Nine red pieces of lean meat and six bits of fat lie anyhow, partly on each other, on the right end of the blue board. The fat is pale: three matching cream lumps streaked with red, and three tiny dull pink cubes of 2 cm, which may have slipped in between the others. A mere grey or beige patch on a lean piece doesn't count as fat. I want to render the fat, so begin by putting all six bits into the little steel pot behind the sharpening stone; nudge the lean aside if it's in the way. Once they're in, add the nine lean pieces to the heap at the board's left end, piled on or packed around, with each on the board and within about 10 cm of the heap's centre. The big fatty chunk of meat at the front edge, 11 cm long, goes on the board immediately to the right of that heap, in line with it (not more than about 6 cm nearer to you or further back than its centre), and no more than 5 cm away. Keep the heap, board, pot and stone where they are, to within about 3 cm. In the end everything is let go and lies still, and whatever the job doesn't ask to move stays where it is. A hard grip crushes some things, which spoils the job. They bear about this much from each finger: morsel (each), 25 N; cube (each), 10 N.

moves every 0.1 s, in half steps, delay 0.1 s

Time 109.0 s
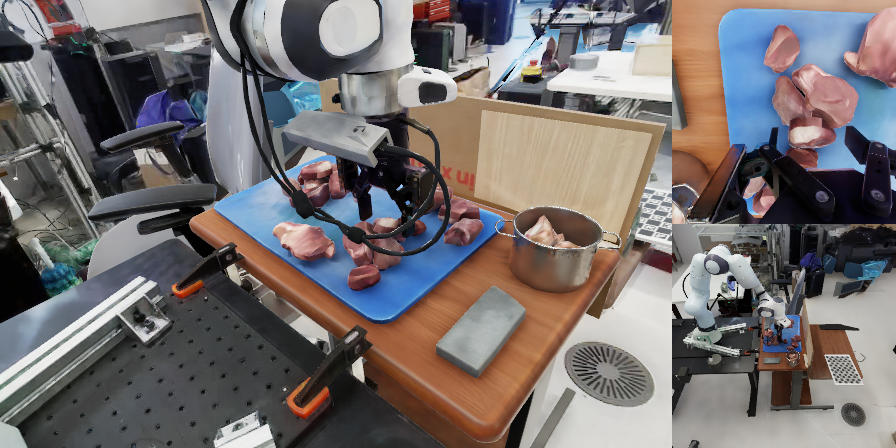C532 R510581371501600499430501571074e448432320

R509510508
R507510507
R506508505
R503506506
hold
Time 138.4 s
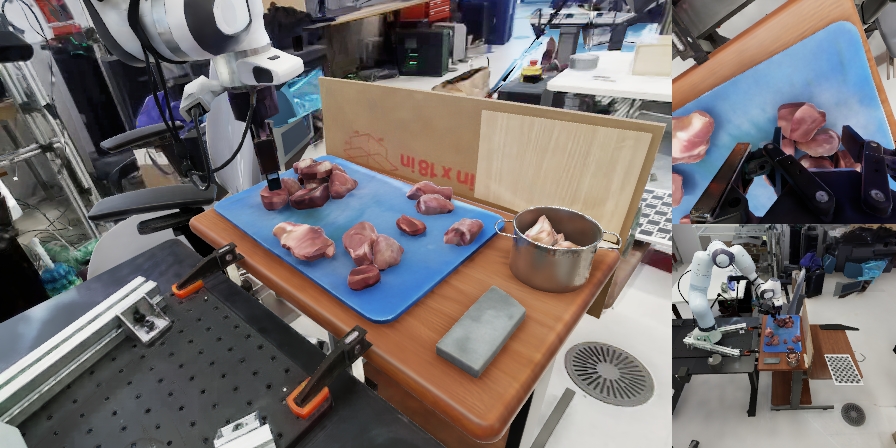C532 R464576411501600502472498596068e432431331

R561440464494460503500
R575458463494458503500
R560476468494466503500
R564486475494466503500
R567492480494462503500
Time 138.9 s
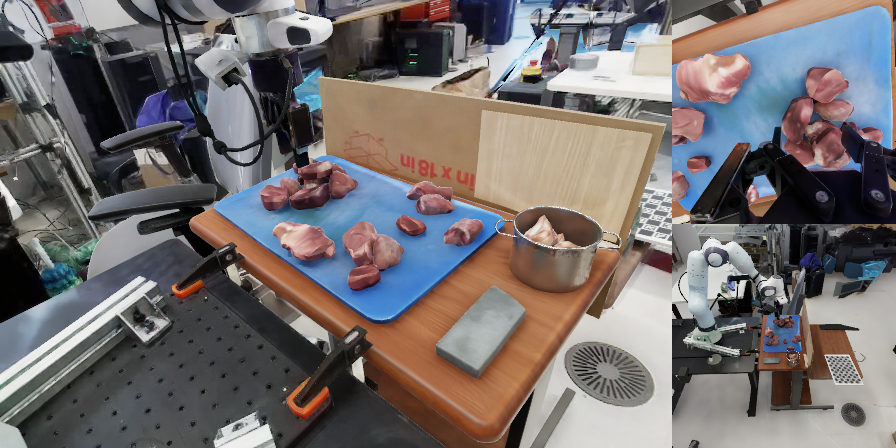C532 R477566406502600502452499588068e433427323

R570494483494462503500
R580498484494460503500
R587504485493458505500
R583508490493460505500
R587512491493460505500
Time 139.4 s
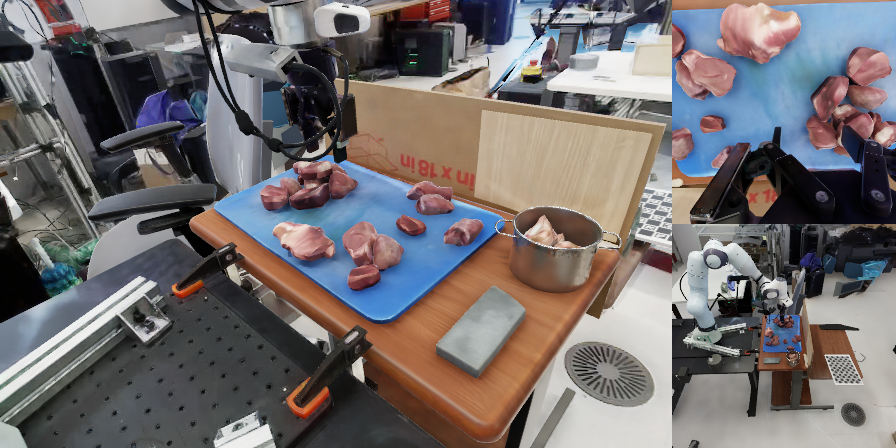C532 R491564401502600502433500574068e437428322

R589514492495458506500
R585514494495458506500
R590512494496460504500
R592512495496462504500
R590512494496462504500
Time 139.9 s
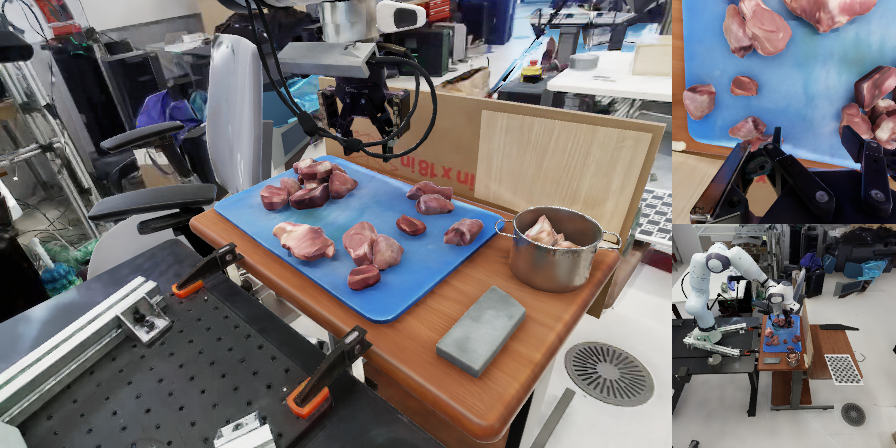C532 R508565397502600502417501556068e445431322

R573512497495470506500
R566512499495472506500
R558512502496476504500
R551510504496476504500
R544510503496480504500
